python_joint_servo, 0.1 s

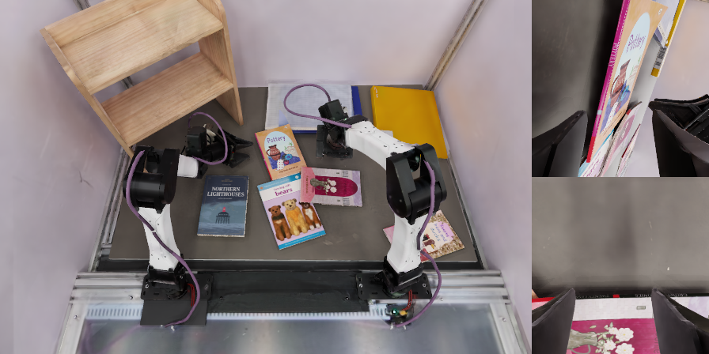R joints 22 111 82 -36 13 23, 408 -168 60, 44 -5 -89, -8 -100 2, 60. L joints -7 118 55 32 38 -72, 444 116 51, 58 -69 -42, 30 -29 91, 50. Camera -166 12 954, 48 4 -87, 0 -100 -4
right.servo_j([0.380, 1.933, 1.423, -0.630, 0.226, 0.408])
right.gripper.move(0.060)
left.servo_j([-0.129, 2.060, 0.961, 0.557, 0.656, -1.256])
left.gripper.move(0.050)

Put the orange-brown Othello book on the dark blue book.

left.servo_j([-0.114, 2.102, 1.031, 0.577, 0.697, -1.248])
